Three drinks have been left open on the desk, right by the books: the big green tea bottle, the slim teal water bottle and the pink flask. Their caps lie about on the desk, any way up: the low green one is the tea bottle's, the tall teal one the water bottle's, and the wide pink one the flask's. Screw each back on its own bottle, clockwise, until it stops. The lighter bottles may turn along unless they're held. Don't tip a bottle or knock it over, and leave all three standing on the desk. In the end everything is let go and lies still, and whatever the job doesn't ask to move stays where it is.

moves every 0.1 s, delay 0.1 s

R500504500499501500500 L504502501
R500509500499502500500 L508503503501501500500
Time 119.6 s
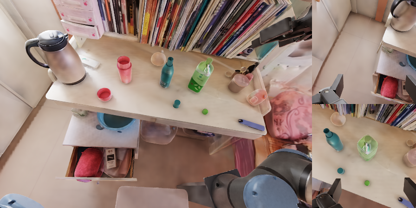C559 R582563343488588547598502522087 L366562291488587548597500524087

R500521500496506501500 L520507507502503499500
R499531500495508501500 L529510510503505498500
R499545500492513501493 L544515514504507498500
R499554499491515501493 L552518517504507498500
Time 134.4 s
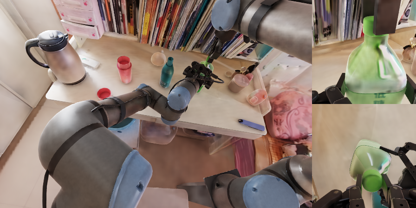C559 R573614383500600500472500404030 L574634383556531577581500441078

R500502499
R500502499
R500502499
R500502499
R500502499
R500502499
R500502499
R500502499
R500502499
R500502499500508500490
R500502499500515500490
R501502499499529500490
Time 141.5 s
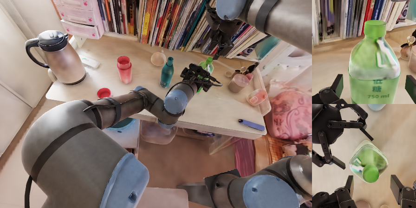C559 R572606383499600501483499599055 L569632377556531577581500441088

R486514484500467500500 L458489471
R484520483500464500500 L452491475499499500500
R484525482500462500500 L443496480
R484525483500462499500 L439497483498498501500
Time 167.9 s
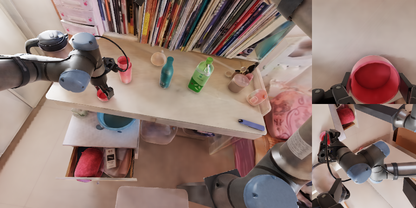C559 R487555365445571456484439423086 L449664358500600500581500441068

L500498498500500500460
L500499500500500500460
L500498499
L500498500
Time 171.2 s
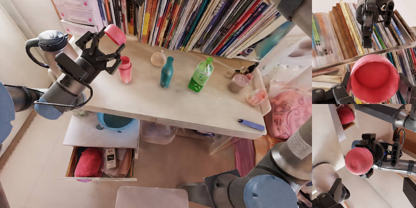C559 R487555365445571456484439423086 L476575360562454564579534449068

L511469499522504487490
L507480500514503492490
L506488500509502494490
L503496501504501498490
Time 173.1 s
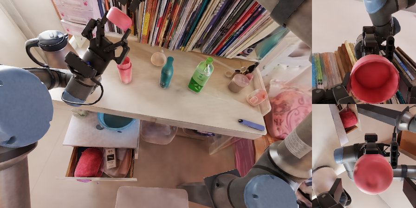C559 R481561362449575457481442421086 L480563360555429544582536455068

R492513492
R494508494
R497503497500500500460
R499501497500500500460
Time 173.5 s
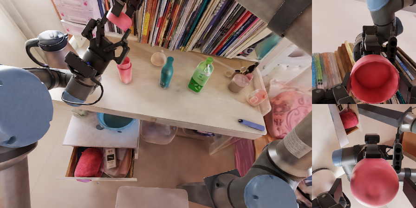C559 R478566359450575457481442420085 L480563360555429544582536455068

R500499499500500500460
R501500499500501500460
R500500500500501500460
R500500500500500500460
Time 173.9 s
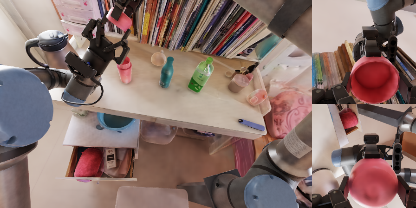C559 R478566358450575457481442421068 L480564360555429544582536454068

hold
hold
L500500500499500500520
L499501500499500500520
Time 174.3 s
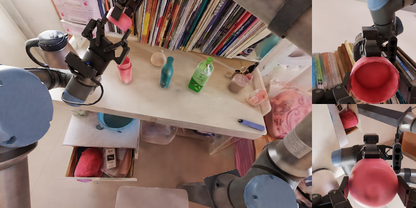C559 R478566358450575457481442421068 L480564360555429544582536455068

L500501500500500500520
L500500499501500500513
hold
hold
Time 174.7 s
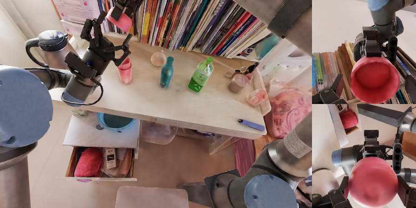C559 R478566358450575457481442421068 L480564360555429544582536455087

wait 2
R504494503
R507489506
R514482513501500499490
R518479518501499499490
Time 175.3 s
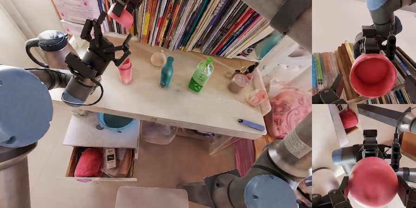C559 R479563360450575457481442420068 L480564360555429544582536455087

R512500523506495496490 L499504502498500500500
R503525525510490493490 L498509503496500501500
R492553525515486490490 L495522506490499503500
R488560525516485490490 L493532509486499505500
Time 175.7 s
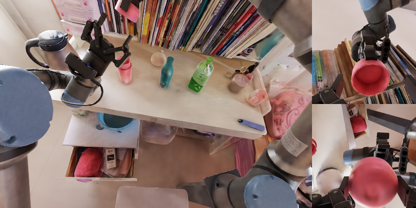C559 R483565367458582460485451414068 L480566360556431546581535453087

R486567524517484489490 L490546513480498507500
R486568524517484489490 L488554515476498508500
R486568524517484488490 L486562516473497509500
R486568524517484489490 L485564516472497509500
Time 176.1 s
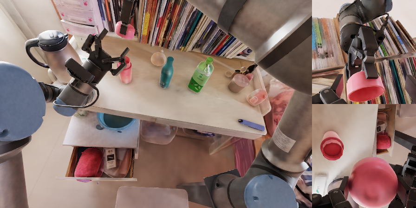C559 R478588376476593473498472404068 L477583365560450563580529447087

R487566524516484489490 L485565517472497509500
R487565524516484489490 L485566517472497509500
R489555520514487490490 L485565517472497509500
R490547517512489492490 L485566516472497509500
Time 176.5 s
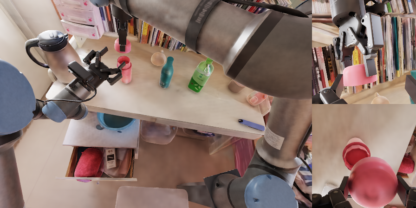C559 R473611385493599490515491401068 L471608371561483577579517442087

R494531511507493495490 L486563516472498509500
R495522507505495497490 L486562515473498509500
R498510502502498498490 L488551513477498508500
R499505501 L489543510481498507500
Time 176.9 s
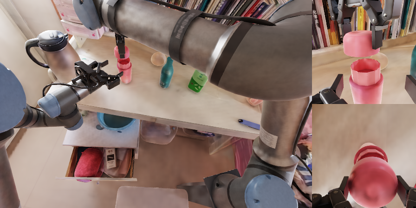C559 R471621389500600500523500403067 L467631377559517579580505440087

L493527507488499504500
L495518504492499503500
L497507503497499501500
L498503501
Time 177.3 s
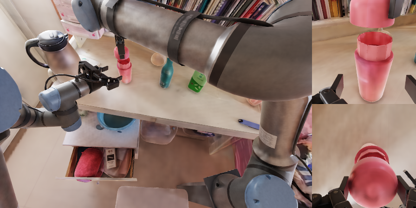C559 R471622389500600500523500403067 L464642379556532576580500440087

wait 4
R500501500 L504501504
R501502499 L509503509
R501503499 L518508518
R502504499 L523512522
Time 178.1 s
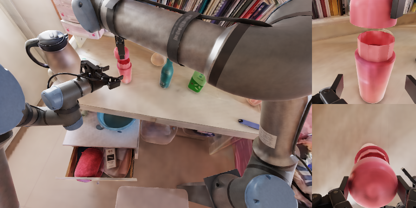C559 R471623389500600500523500403067 L466642381556532576581500441087

R501504500 L523513524
R502506499 L519512523
R502506499 L512509517
R503506498 L508506512
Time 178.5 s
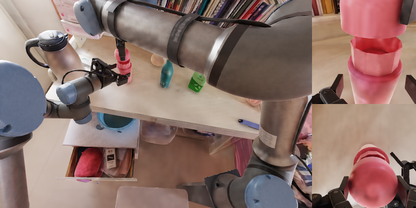C559 R471625389501600500523500403067 L473646389556532576581500441087

R502504499 L503503504500500500460
R502503499 L502502502500500500460
R501501500 L500502500500500500460
R502501500 L500502500500500500460
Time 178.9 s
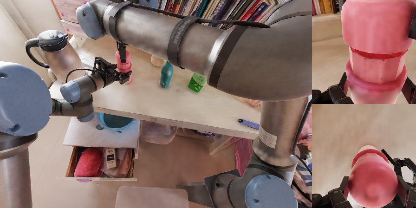C559 R472627389501600500523500403067 L475647391556532576581500441074

L500502500500500500460
L500502500499500500460
R500498500
R500498500
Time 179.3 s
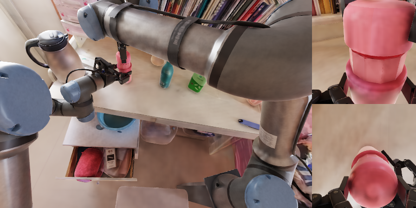C559 R472628389501600500523500403067 L475647391556532576581500441073

hold
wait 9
R500501500
R500503500
R501505500
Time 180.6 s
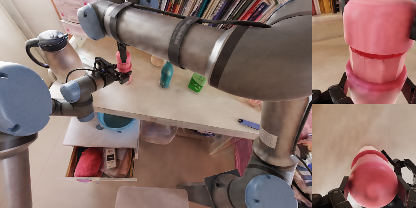C559 R472627389500600500523500403067 L475647391556532576581500441073

R501506500
R500507500
R500506500
R500506500
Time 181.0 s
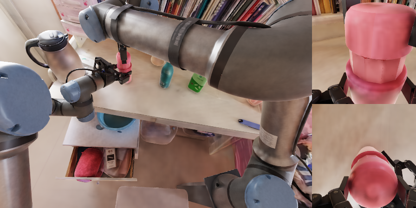C559 R472629389500600500523500403067 L475647391556532576581500441073

R500505500
R500503500
R500503500
R500502500
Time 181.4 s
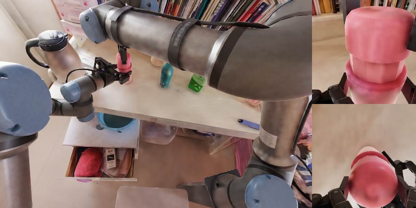C559 R472629389500600500523500403067 L475647391556532576581500441073

R500502500
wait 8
R500502500
R500504500
R500509500
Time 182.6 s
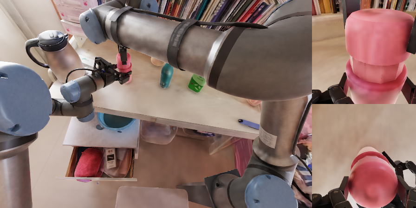C559 R472630389500600500523500403067 L475647391556532576581500441073

R499513500
R500512500
R500509500
R500505499
